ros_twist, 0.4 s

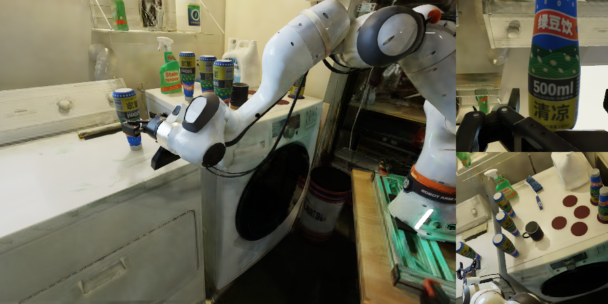R 867 225 48, 96 -28 0, 28 96 0, 88. Camera 330 718 308, 35 -80 -49, -91 -42 4

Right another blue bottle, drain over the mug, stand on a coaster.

twist: {linear: {x: 0.109, y: -0.034, z: -0.019}, angular: {x: 0.00, y: 0.00, z: 0.00}}
gripper: {position: 0.088}
